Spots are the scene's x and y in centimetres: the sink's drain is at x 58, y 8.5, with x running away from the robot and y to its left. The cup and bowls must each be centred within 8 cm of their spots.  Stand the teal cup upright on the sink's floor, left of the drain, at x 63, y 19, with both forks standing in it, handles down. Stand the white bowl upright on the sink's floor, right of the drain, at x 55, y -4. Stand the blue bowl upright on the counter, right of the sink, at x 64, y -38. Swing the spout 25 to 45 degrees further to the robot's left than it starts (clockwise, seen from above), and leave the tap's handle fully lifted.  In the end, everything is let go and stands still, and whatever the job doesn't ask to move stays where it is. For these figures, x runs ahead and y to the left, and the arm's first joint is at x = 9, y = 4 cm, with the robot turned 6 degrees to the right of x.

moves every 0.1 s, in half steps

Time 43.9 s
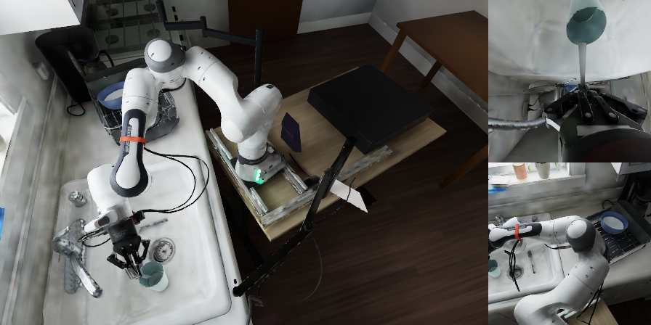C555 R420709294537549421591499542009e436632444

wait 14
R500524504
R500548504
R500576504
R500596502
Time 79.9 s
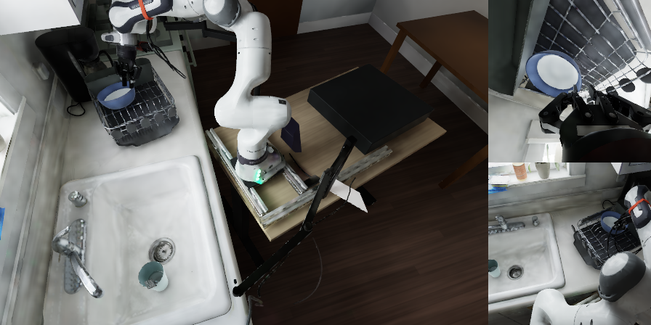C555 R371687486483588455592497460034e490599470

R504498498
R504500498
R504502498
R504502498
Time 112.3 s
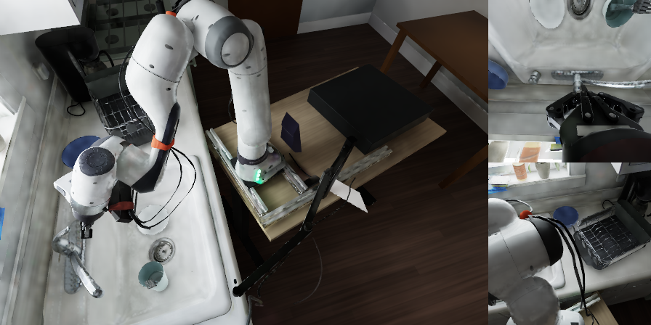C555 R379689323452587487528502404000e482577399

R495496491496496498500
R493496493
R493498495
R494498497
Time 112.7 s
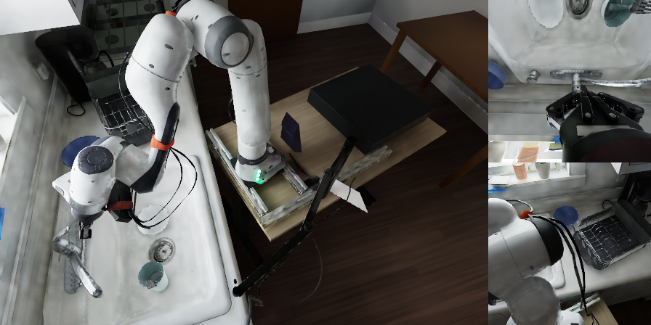C555 R379689323452587486529500404000e482577399

R496500497
hold
hold
hold
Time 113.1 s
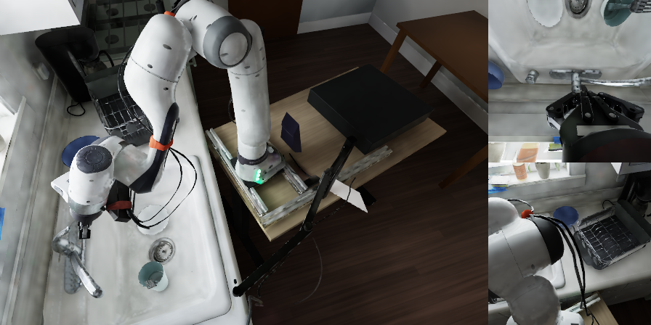C555 R378689322453587485530500405000e481577400

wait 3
R490492499
R481482496
R471476493
R465474492
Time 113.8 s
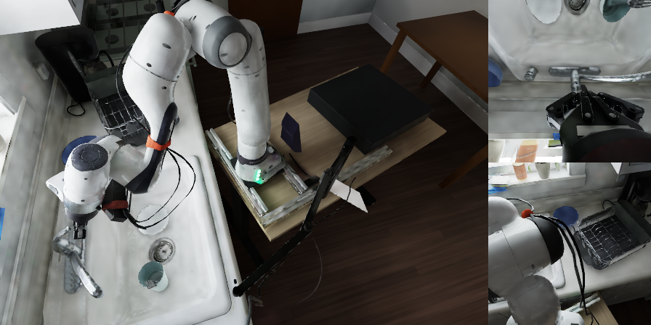C555 R376686321452586484530499405000e481577400

R463478492
R461480493
R459482493
R457482491
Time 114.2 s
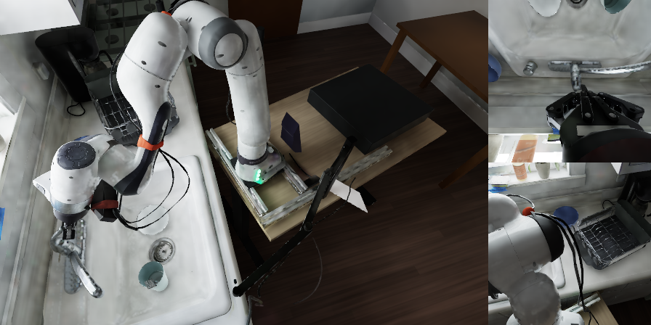C555 R370682319452586483530499405000e478578399

R467488494
R467492496
R471494495
R471494495
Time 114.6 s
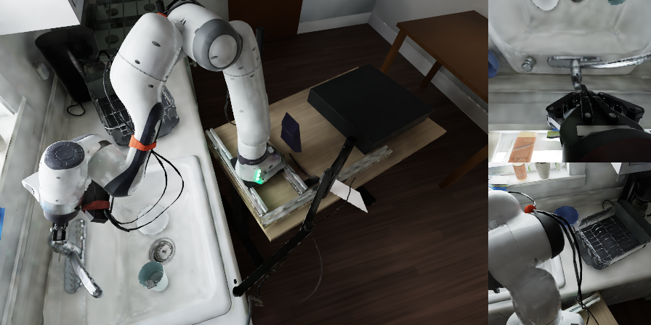C555 R366681318452586483530498405000e475579399

R478496499
R480496498
R482496498
R480496498
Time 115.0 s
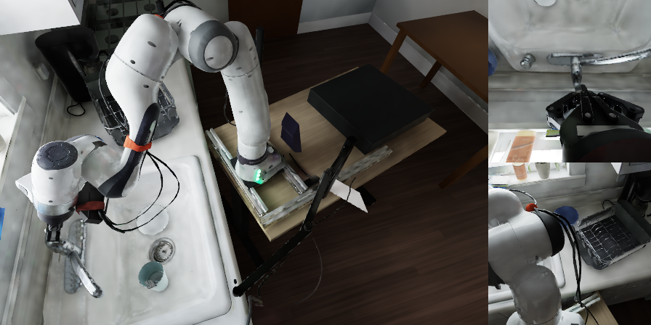C555 R364680317452586483530498405000e473580399

R478496499
R480496498
R480494498
R482490498
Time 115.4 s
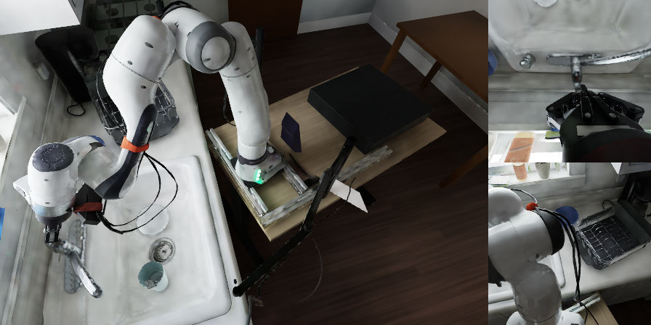C555 R363681317453587484530499405000e472581399

R482488500
R484488500
R484488500
R484488500
R484488500
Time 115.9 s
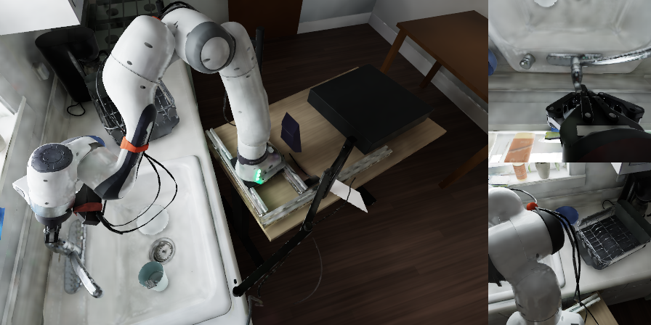C555 R363681317454587484530499405000e471581399

R484488500
R507486507
R530484513
R557476519500502502540
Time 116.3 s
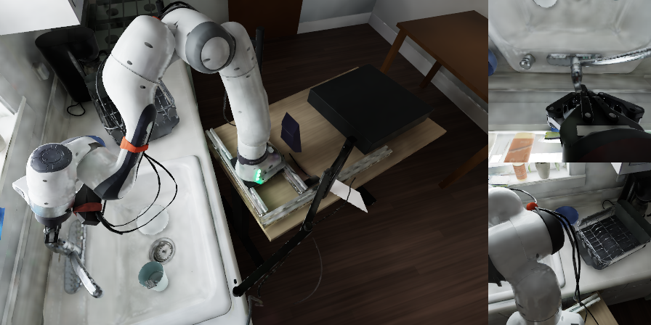C555 R363681317454587484530498405001e472580399

R580468529500502502540
R576474533502502504540
R579474541504502503540
R574476544504502503540
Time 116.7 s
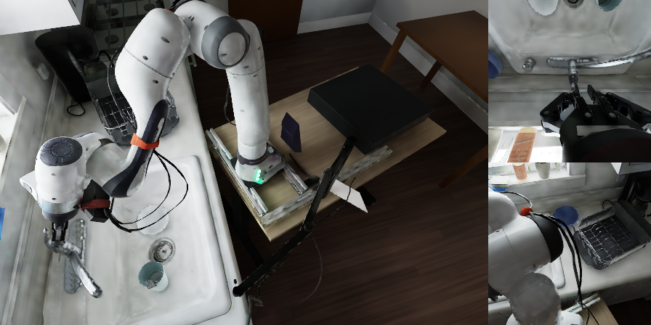C555 R371676317454587483530498405033e481577399

R569478542504500502540
R559484539502502504540
R553486536502502504540
R546490535502502504532
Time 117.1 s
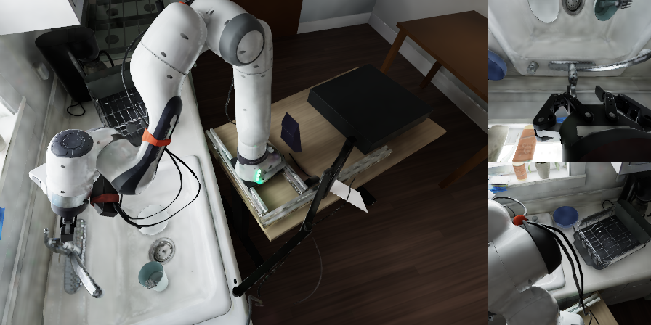C555 R377673319454587483530498405069e489574399

R542492531502502504523
R538492530502502504514
R538494528502502504505
R537494526
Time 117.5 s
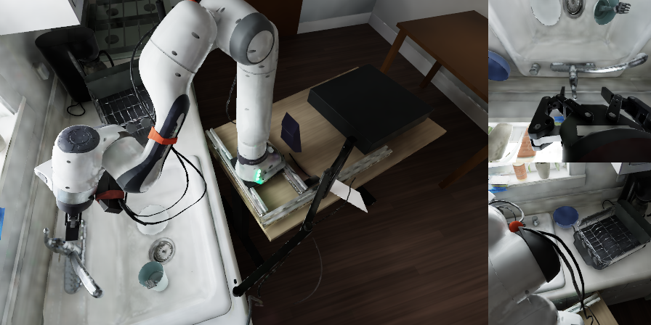C555 R380672321454587484530498405088e494573399

R537494524
R533496520
R526498519
R522500517
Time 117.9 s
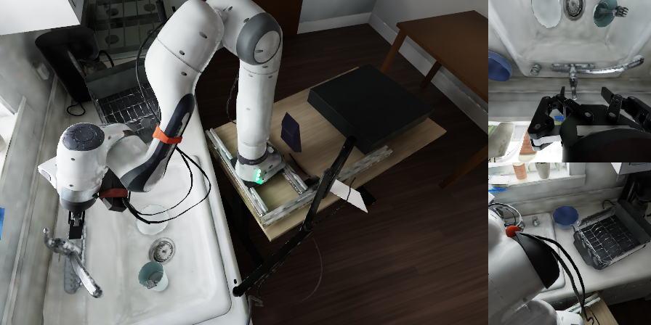C555 R383671322453587484530498405088e497573399

R520502518
R516502516
R511500511
R505498507
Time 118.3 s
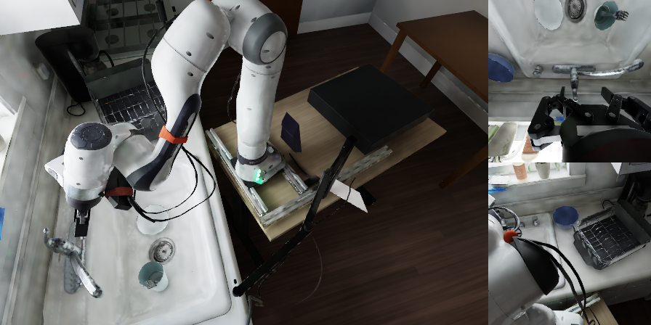C555 R385671323452587485529499404087e500573399

hold
hold
R496502497
R496502497
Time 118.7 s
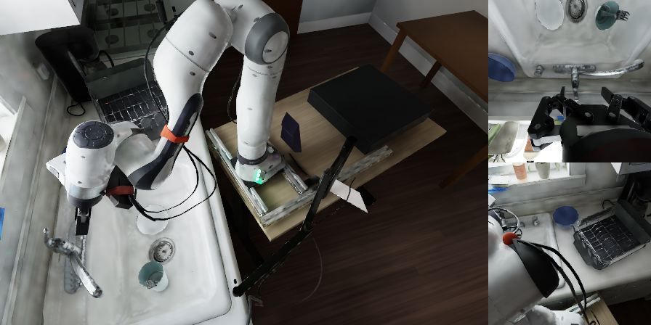C555 R385671324452586485529500404087e501573399

R498502496
R497502494
R497502494
R497502494
R498502496
R496502497
R496502497
R496500497
R496498497
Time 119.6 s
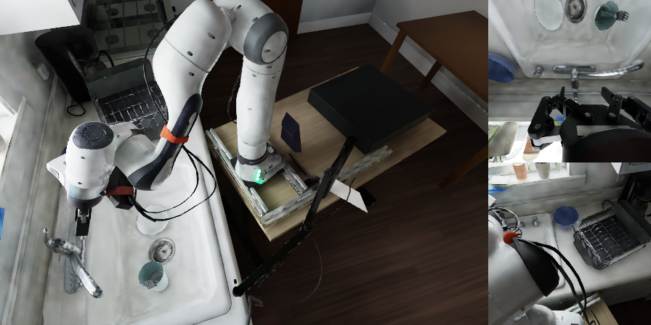C555 R385671324452587485529499404087e501573399

R496498498
hold
hold
hold
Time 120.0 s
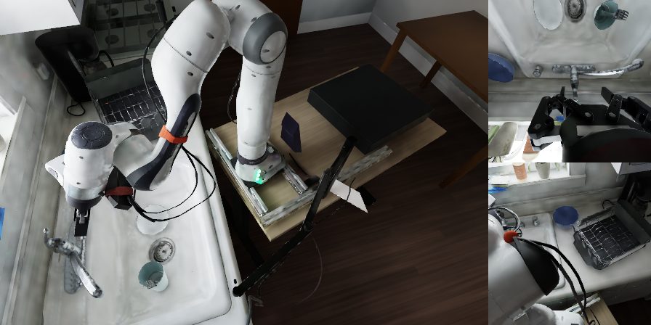C555 R385671323452587484529499404087e500573399

hold
hold
hold
hold
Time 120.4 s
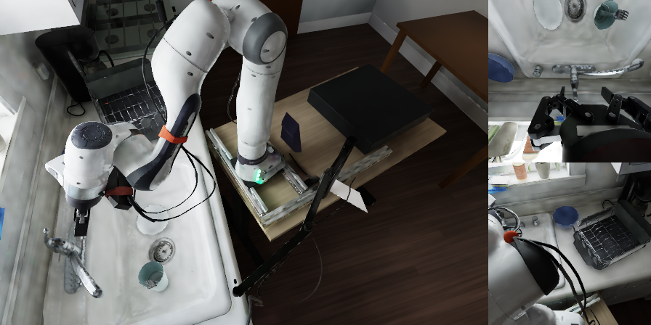C555 R385671323452587484529499404087e500573399

hold
hold
hold
hold
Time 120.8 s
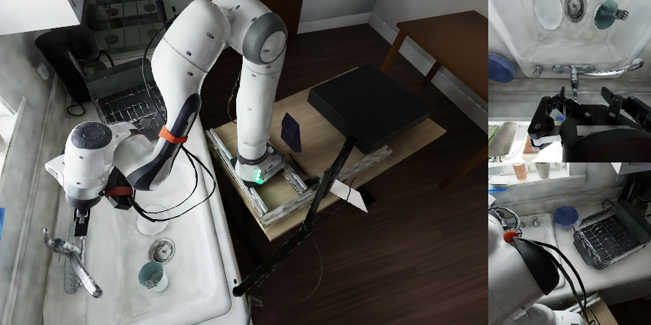C555 R385671323452587484529499404087e500573399

hold
hold
hold
hold
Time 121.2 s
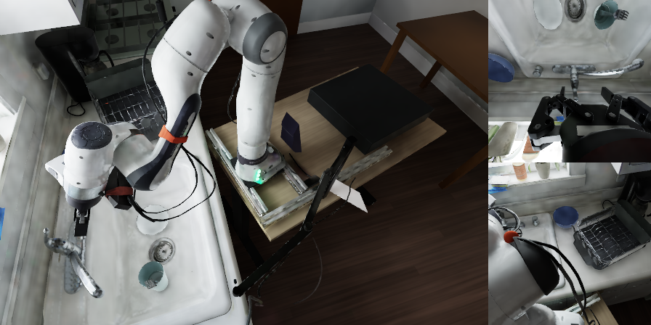C555 R385671323452587484529499404087e500573399

done
